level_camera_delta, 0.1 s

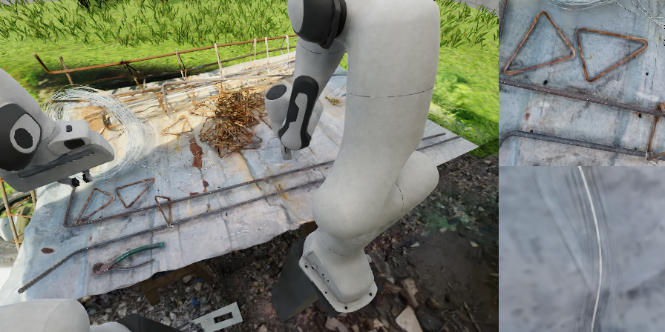R 164 673 661, 28 95 13, 3 -14 99, 21. L -409 462 330, 5 100 1, 88 -5 47, 16. Camera 708, 1 77 63, 100 -1 0

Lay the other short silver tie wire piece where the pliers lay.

R502514510501500498504 L500464469499507505501
